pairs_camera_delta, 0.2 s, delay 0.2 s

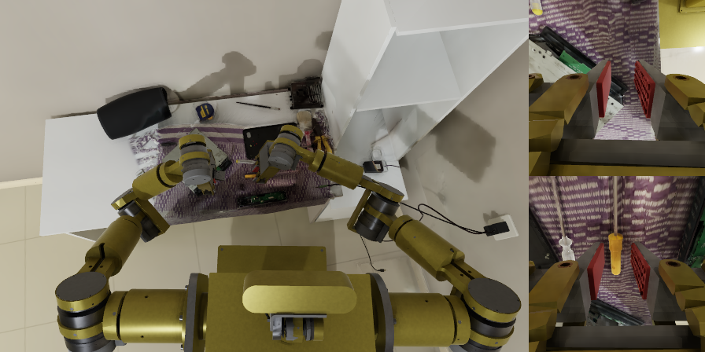R -28 -5 1275, -29 30 91, 6 95 -30, 26. L -171 30 1177, -1 31 95, -6 95 -31, 22. Camera 1241, 1 -30 -95

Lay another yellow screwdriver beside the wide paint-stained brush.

R: position x=+1 y=+4 z=+12 rotation rx=+0.0 ry=+0.1 rz=+0.0 grip=-19 | L: grip=+1
